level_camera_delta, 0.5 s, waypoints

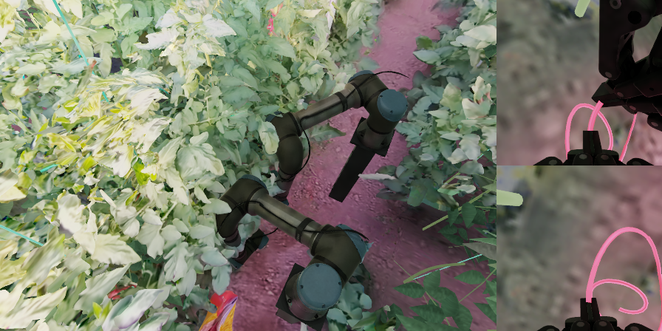R -24 1648 685, -13 99 -4, 99 13 -11, 2. L -13 1652 636, 6 85 52, 80 -35 49, 1. Camera 1715, 0 86 50, 100 0 0

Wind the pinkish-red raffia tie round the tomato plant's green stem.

R499500500500500500498 L500500500500500500521
